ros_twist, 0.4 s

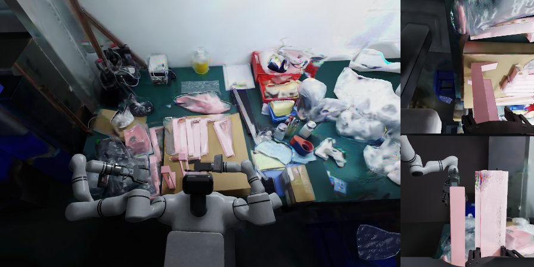R 274 80 242, 7 98 -19, 100 -7 1, 39. L 199 295 304, 8 -79 -61, 100 9 0, 65. Camera -183 -31 1358, 52 4 -85, 3 -100 -2

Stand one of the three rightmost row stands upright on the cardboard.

right_twist: {linear: {x: 0.000, y: 0.001, z: -0.021}, angular: {x: 0.00, y: 0.00, z: 0.00}}
right_gripper: {position: 0.000}
left_twist: {linear: {x: 0.000, y: 0.000, z: 0.000}, angular: {x: 0.00, y: 0.00, z: 0.00}}
left_gripper: {position: 0.065}
